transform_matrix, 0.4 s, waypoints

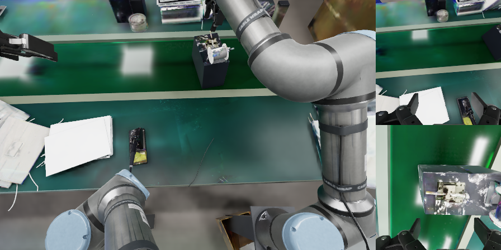R 789 -79 234, -6 23 -97, -97 -25 0, 88. L 378 356 443, 52 1 -86, -2 -100 -3, 88. Camera 56 -1 747, 44 2 -90, 1 -100 -1
right matrix: 0.246 -0.968 -0.057 0.789 -0.939 -0.252 0.232 -0.079 -0.239 -0.004 -0.971 0.234; gripper: 0.088
left matrix: 0.855 -0.022 0.518 0.378 -0.034 -0.999 0.013 0.356 0.517 -0.029 -0.855 0.443; gripper: 0.088

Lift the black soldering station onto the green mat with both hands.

right matrix: 0.239 -0.969 -0.058 0.791 -0.941 -0.246 0.232 -0.075 -0.239 -0.001 -0.971 0.229
left matrix: 0.741 0.319 0.591 0.511 0.411 -0.911 -0.023 0.319 0.531 0.260 -0.806 0.412
